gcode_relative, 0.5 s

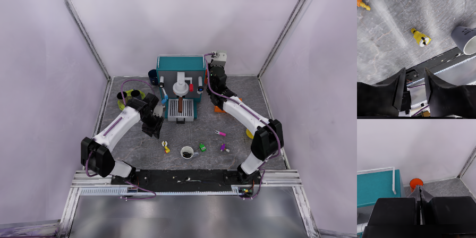R 489 -151 348, 98 -19 2, -19 -98 2, 0. L 192 165 148, 4 -24 -97, -39 -90 21, 35. Camera -171 29 951, 50 1 -87, 0 -100 -1

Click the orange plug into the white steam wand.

T2 G91 G1 X79.5 Y40.2 Z-47.4 A7.8 B4.6 C33.3 S36.3
